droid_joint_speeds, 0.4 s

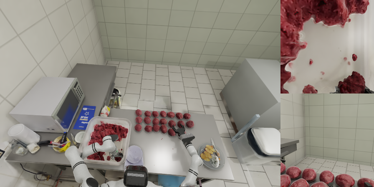R joints 11 116 -53 -86 -112 -53 118, 524 -326 137, 93 25 -28, 26 -96 3, 66. L joints -43 -80 119 112 109 95 -253, 259 169 32, 0 -9 -100, 4 -100 9, 49. Camera -41 -12 1200, 65 3 -76, 7 -100 2

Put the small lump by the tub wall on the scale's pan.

[0.00, 0.00, 0.00, 0.00, 0.00, 0.00, 0.00, 0.00, -0.32, 0.29, -0.49, 0.08, -0.61, 0.40, -0.19, 0.30]
